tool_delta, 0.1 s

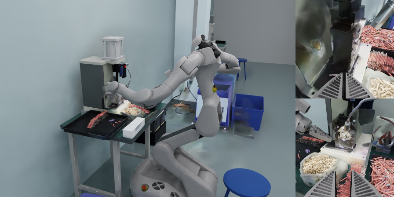R 46 663 1999, -88 47 1, 0 -1 100, 30. L -251 731 1918, -1 59 81, 100 0 1, 2. Camera 825, 0 34 94, 100 0 0

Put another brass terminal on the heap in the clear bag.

R500500500500500500501 L484547489504496496498
